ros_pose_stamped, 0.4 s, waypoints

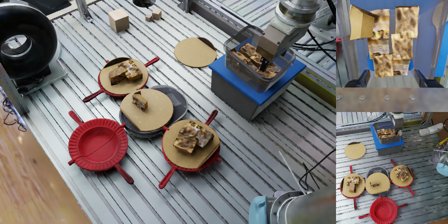R 382 -196 192, 0 -1 -100, 3 -100 1, 79. Camera 141 399 729, 44 -39 -81, -65 -76 2
pose: {position: {x: 0.3820, y: -0.1956, z: 0.1916}, orientation: {x: 1.000, y: 0.013, z: 0.001, w: 0.003}}
gripper: {position: 0.0785}

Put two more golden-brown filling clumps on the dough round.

pose: {position: {x: 0.3825, y: -0.1959, z: 0.1768}, orientation: {x: 1.000, y: 0.013, z: 0.001, w: 0.004}}
gripper: {position: 0.0798}
